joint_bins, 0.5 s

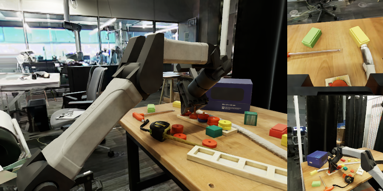R joints 5 143 140 -67 -49 -64, 521 151 25, 15 77 -62, 98 -20 -1, 33. Camera 14 -326 234, 54 82 -20, 83 -55 -2

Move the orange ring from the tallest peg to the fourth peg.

128 109 125 129 129 128 63
